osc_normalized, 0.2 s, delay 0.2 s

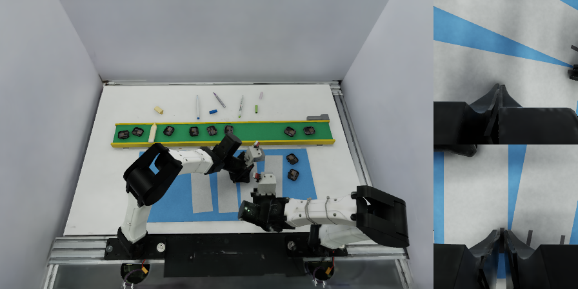R 148 -129 27, 71 -2 -70, -1 -100 2, 3. L 245 -93 22, -5 -76 -64, -95 -16 26, 0. Camera -162 26 962, 52 0 -86, -1 -100 -1

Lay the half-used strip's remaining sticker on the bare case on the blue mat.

[0.121, -0.099, 0.050, 0.004, 0.001, 0.058, 1.00, 0.000, 0.000, 0.000, 0.000, 0.000, 0.000, 1.00]
